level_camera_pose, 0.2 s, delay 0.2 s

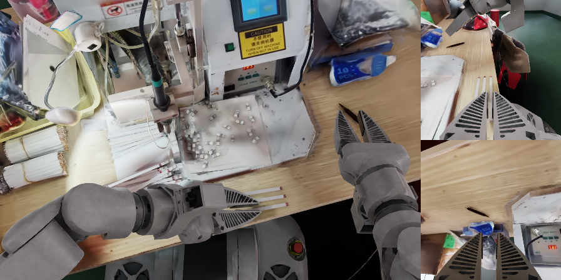R 259 738 305, 1 55 84, -100 0 2, 30. L 76 799 149, 75 64 14, 18 0 -98, 10. Camera 798, 0 94 33, 100 0 0
R565685326501555584400500502030 L519700287575564514518500402010

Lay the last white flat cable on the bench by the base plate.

R565685326501555584400500502031 L514689284575564514518501402014
